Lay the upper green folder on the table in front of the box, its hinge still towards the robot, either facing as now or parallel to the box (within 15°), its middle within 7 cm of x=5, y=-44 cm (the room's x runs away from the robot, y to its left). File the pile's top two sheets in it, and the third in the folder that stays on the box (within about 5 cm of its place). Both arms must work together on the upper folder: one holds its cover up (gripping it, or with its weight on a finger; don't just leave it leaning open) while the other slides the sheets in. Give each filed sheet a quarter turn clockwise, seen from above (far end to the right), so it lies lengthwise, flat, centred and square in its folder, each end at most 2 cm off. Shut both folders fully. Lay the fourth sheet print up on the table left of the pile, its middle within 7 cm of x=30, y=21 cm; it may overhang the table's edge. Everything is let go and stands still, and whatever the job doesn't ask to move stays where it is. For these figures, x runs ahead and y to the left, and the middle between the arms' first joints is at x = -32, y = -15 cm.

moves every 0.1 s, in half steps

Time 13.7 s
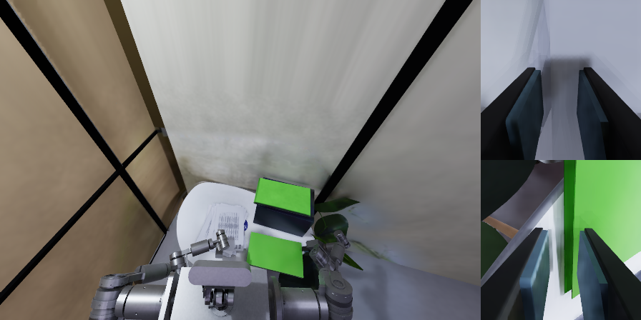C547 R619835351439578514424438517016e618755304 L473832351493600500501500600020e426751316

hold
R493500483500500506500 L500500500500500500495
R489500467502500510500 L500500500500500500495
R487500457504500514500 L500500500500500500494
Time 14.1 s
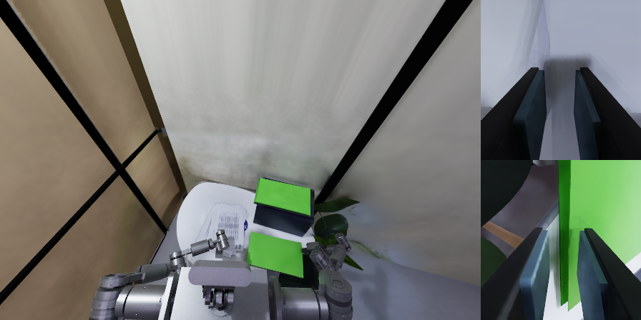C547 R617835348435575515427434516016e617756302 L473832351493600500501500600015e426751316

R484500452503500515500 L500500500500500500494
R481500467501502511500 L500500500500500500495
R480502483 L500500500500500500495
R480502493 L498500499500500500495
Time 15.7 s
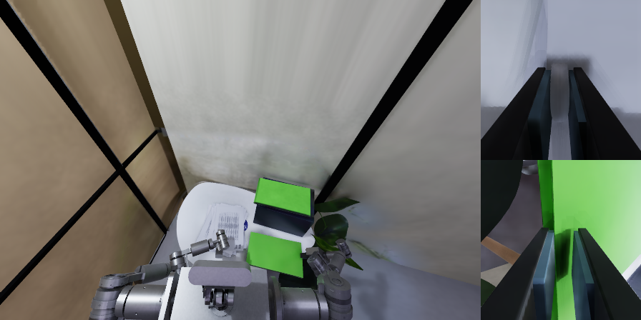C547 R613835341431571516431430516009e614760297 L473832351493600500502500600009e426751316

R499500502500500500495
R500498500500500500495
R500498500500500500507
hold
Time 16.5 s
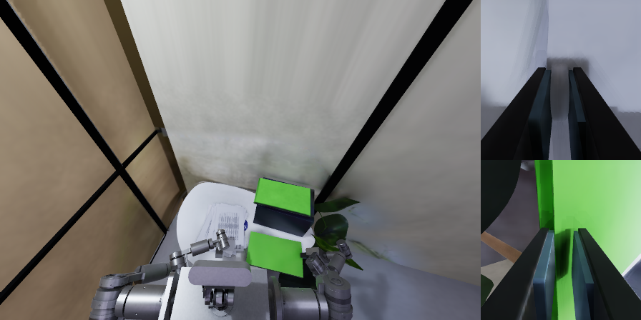C547 R613833342432571519430430513009e611762295 L473829351493600500504500600009e425752316

R500478500522500496500 L456472505503526500492
R498468493529500494500 L428486509503538500492e439540479
R498458490536500492500 L416498515504548498492e426542473
R494452482545502488500 L415504516504550498492
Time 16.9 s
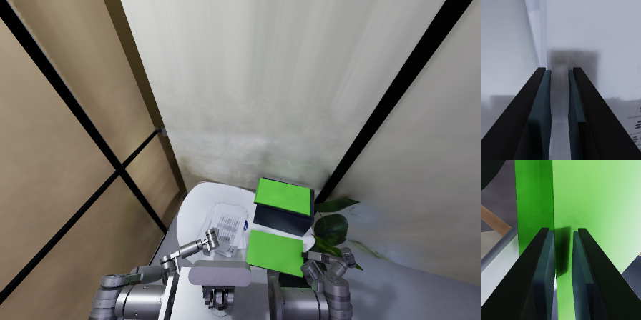C547 R613824340436567537426433495009e603767287 L458826354495600505534497594009e411758314

R494448476550502488500 L417502523506550500493
R492446467556500487500 L421504530504550498493
R492444461560500486500e460520399 L425506535504550498492e433510489
R489448448563502486500e463514384 L436518537505546497493e452512479
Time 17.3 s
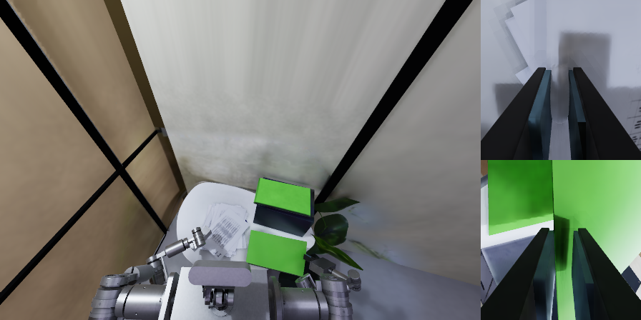C547 R611812334442550564420449468009e593772271 L443827361499600510568493573009e394760314

R485454434563500486500 L451534529503540497492
R485462432566500485500 L467528519501524498493
R486468430566502485500e485490405 L485520511500508500493
R485478429561502487500e503484399 L496510505500502500514e516510485
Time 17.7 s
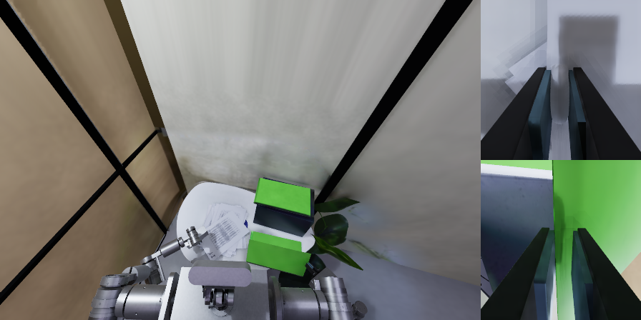C547 R608803320447519583416481450009e589771252 L437832364502599511578492562011e389760313

R483490425557500489500 L499502502500500500514e520512480
R488496431556500487500 L504502495498500499508
R490502436552500489500e568482464
R492506448542500491514 L500486500
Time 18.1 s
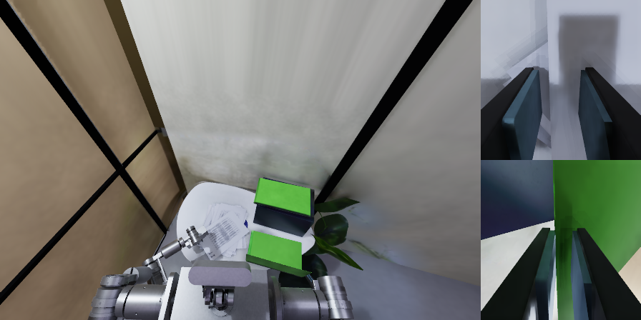C547 R604803306447489584415510448011e597768241 L437832364502599510578492562021e392762311

R496506462532500493512 L500472497
R497502485518502497515 L519460472502500504500e527512478
R498498499504500501509 L539452449503500508500e549520465
R490498502500500500506 L567468423503500508500
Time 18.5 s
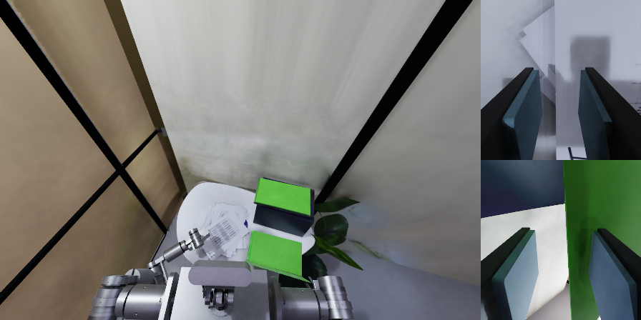C547 R603803303447481583415518450030e606766242 L442824357497599512578494562021e398764307

R487500502e494494479 L577484411505500512500
R487500502e504490477 L581492403504500514500
R486502498 L581490406504500514500e596510429
R493500499 L555502436503502508500e569506438
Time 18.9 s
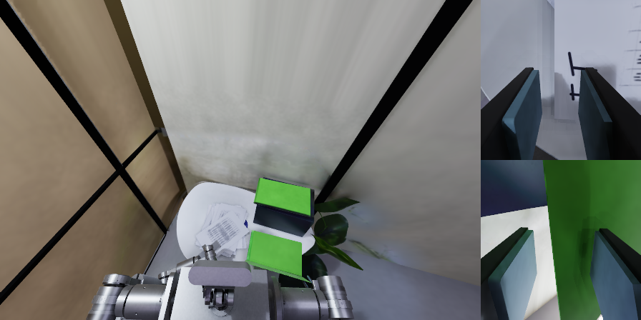C547 R601803304447481583415518450031e605766239 L458822339488598516578500563021e413766296

L531514464
Re514494493 L509510487
Re514494493 L503502497
hold
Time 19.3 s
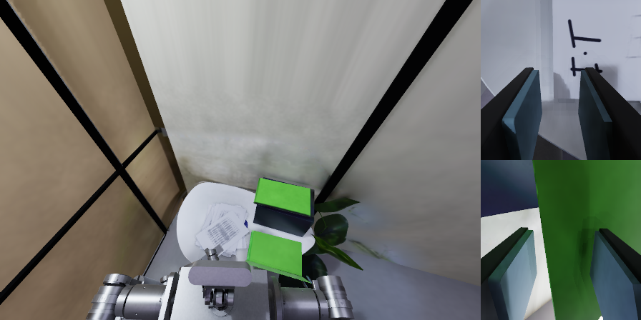C547 R600803304447481583415518450031e605765238 L460823336487598516578500562021e416767293

hold
hold
hold
hold
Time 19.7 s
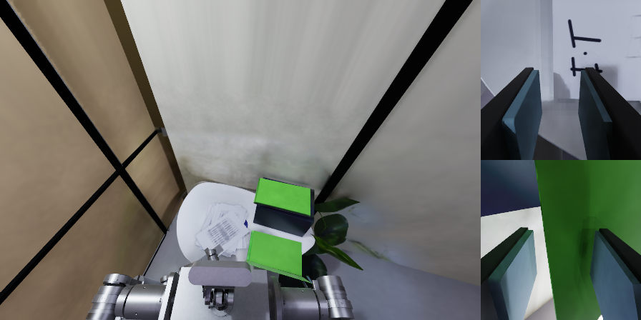C547 R600803304447480582415518450031e605765238 L460823336487598516578500562021e416767293

hold
hold
L497512500
L495524503
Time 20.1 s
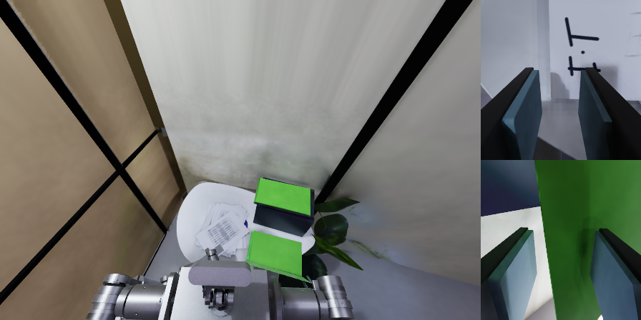C547 R600803304447480582415518450031e605765238 L460825336488598516579500562021e416767292

L493532505
L493536508e504502483
L495528506e510502479
L498520499
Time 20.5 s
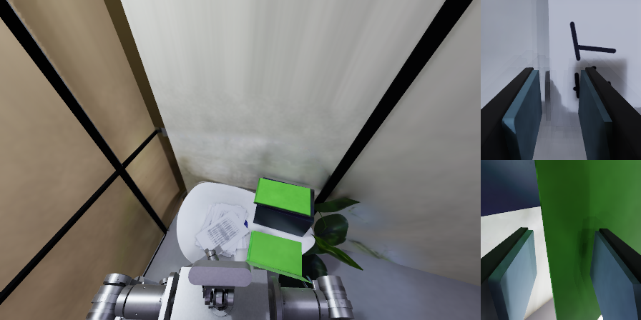C547 R600803304447480582415518450031e606765238 L459831337487598516578500562021e416768290

L500508500
hold
L500500500499502502479
L499500502499502502479
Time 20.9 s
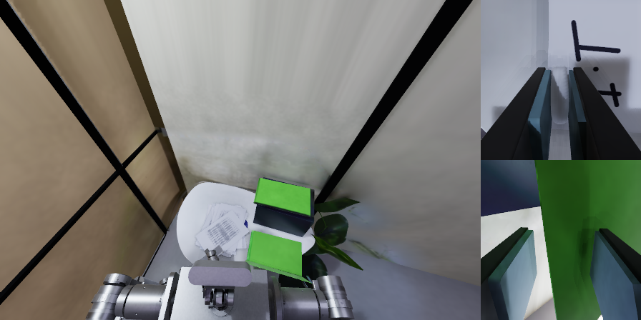C547 R600803304447480583415518450031e606765238 L459832337487598516579501562009e416768290

L500500500500500500492
L500500500500500500492
L500500500500500500492
hold
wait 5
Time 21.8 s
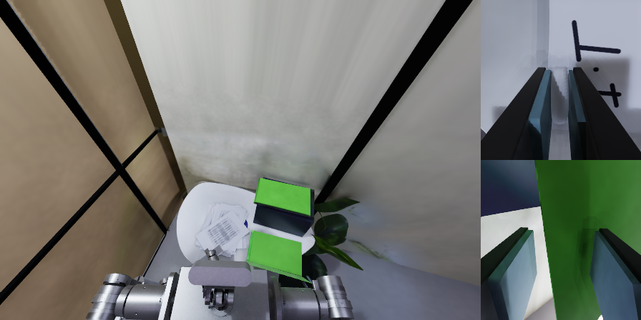C547 R600803304447480583415518450031e606765238 L458832337487598516579501562009e416768290

L500492500
L500482500
L484472513503514497492
L471466525504528493492
